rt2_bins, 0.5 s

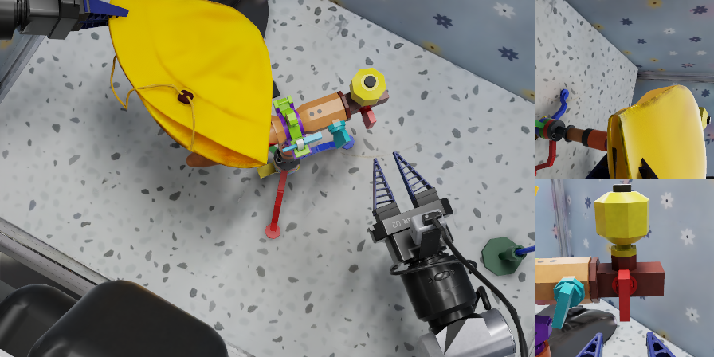R 464 -152 316, 65 76 1, 76 -65 0, 29. L 453 274 389, 58 -69 -44, 20 -41 89, 11. Camera 191 -101 1317, 16 9 -98, 48 -87 0

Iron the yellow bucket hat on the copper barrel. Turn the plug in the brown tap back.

0 121 119 129 128 128 128 183 146 168 119 129 127 180 255
